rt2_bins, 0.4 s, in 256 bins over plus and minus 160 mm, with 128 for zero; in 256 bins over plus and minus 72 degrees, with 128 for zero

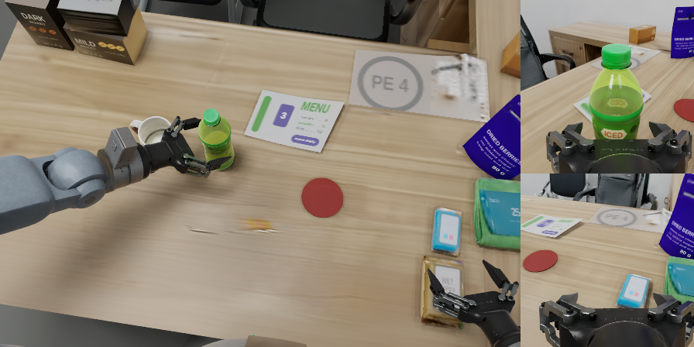R 296 -321 106, 77 24 -59, 29 -96 -1, 103. L 489 158 97, 56 -69 -46, -78 -63 0, 93. Camera 120 18 924, 35 5 -94, 15 -99 0

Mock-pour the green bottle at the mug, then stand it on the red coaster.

0 128 128 128 128 128 128 0 131 125 125 128 128 128 161
